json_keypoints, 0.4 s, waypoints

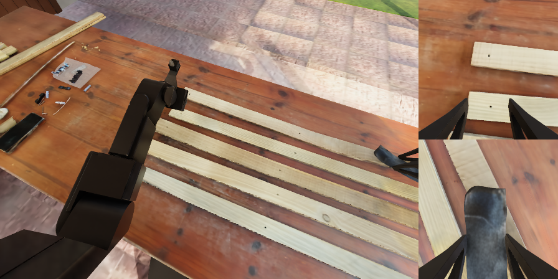R 438 -547 53, 37 37 -85, 70 -71 -1, 46. L 663 129 73, 57 -20 -80, -31 -95 1, 50. Base. Camera 220 24 562, 50 0 -87, 0 -100 0
{"right": {"points": [394.3, -591.7, 155.3, 415.1, -523.3, 53.4, 461.9, -570.3, 52.9]}, "left": {"points": [594.6, 153.0, 168.7, 652.4, 96.3, 73.5, 674.0, 162.4, 72.7]}, "base": [0.0, 0.0, 0.000]}

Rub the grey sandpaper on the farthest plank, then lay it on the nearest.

{"right": {"points": [359.2, -535.8, 154.6, 376.4, -467.3, 52.7, 423.6, -508.2, 52.3]}, "left": {"points": [575.1, 157.2, 180.5, 634.3, 95.8, 87.1, 659.0, 171.6, 86.9]}, "base": [-0.1, 0.0, -0.001]}
